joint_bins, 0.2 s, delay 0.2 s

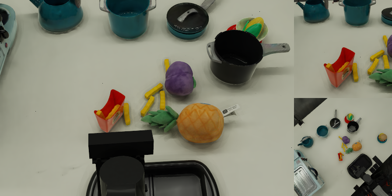R joints 12 102 46 36 -6 2, 458 117 106, 89 29 -35, 29 -96 -6, 26. Camera 147 3 755, 57 11 -81, 18 -98 0

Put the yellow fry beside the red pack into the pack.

128 138 132 135 128 128 90
